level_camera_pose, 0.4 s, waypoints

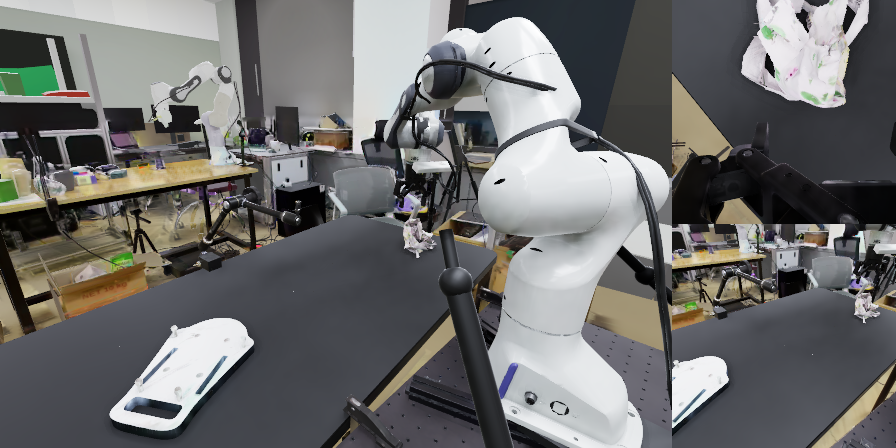R 281 343 1152, -1 100 1, -95 -1 -31, 83. Camera 485, 0 33 94, 100 0 0
R570586538499600501405499469083

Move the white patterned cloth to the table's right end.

R570568540500600500405500469084
